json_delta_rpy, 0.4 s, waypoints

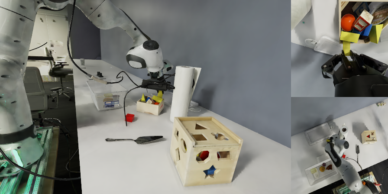R 691 101 107, 49 43 -76, -67 74 -1, 28. Camera 210 -636 350, 43 85 -31, 90 -44 5

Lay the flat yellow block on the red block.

{"arm": {"position": {"x": 2.4, "y": 9.2, "z": 37.5}, "rotation": {"roll": 0.4, "pitch": 0.9, "yaw": 0.0}, "grip": 0.00}}
